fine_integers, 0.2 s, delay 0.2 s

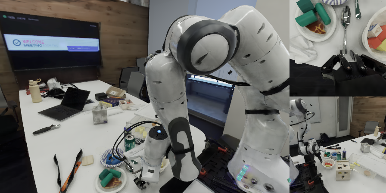R 326 244 19, 23 -2 -97, -3 -100 1, 38. Camera -39 578 640, 71 -62 -33, -65 -76 2
32566,24447,1924,31069,-510,3624,3755

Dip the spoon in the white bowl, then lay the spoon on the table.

32558,24970,1508,31121,-1218,3540,3731
